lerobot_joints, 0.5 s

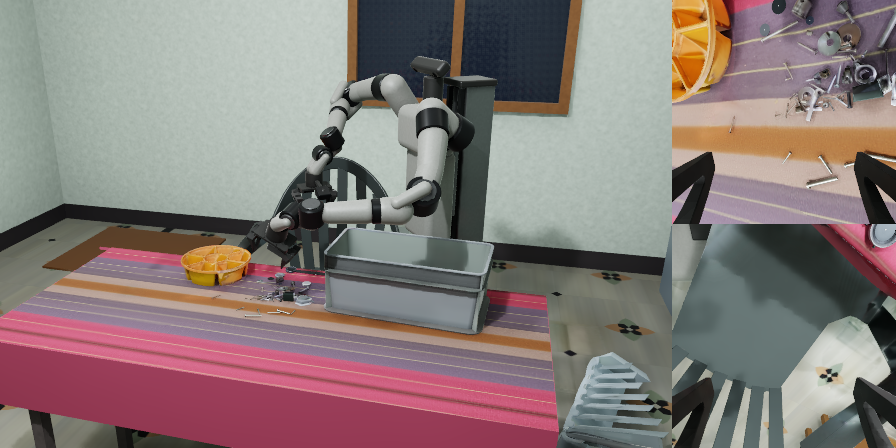R joints -54 72 -75 -141 -7 59 -58, 305 -177 158, 0 -1 -100, 100 0 0, 90. L joints -31 36 -26 -86 -26 -30 -71, 531 115 148, 11 -49 -86, -68 59 -43, 89. Camera 900 1706 835, -31 -89 -34, -94 33 0
{"right_j1.pos": -53.7, "right_j2.pos": 72.0, "right_j3.pos": -74.5, "right_j4.pos": -140.9, "right_j5.pos": -7.2, "right_j6.pos": 59.0, "right_j7.pos": -57.9, "right_grip.pos": 100, "left_j1.pos": -31.1, "left_j2.pos": 36.0, "left_j3.pos": -26.0, "left_j4.pos": -86.2, "left_j5.pos": -26.1, "left_j6.pos": -30.5, "left_j7.pos": -70.9, "left_grip.pos": 99}

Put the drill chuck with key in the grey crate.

{"right_j1.pos": -53.7, "right_j2.pos": 72.0, "right_j3.pos": -74.5, "right_j4.pos": -140.9, "right_j5.pos": -7.2, "right_j6.pos": 59.0, "right_j7.pos": -57.9, "right_grip.pos": 99, "left_j1.pos": -43.9, "left_j2.pos": 21.9, "left_j3.pos": -49.3, "left_j4.pos": -74.9, "left_j5.pos": -34.2, "left_j6.pos": -28.3, "left_j7.pos": -69.7, "left_grip.pos": 99}
